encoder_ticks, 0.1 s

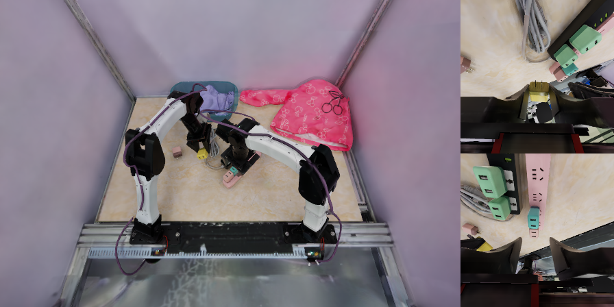R joints 48 108 93 -70 6 91, 241 -13 116, 11 1 -99, -68 -73 -8, 66. L joints -19 125 113 -83 21 -12, 330 119 112, -20 -31 -93, -8 -94 33, 42. Camera -107 -21 856, 49 3 -87, 0 -100 -3
2592,3278,3107,1254,2112,3079,66,1832,3472,3339,1107,2286,1911,42

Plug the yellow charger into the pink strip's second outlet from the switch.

2664,3165,3016,1379,2219,3163,66,1817,3403,3243,1130,2368,1753,26
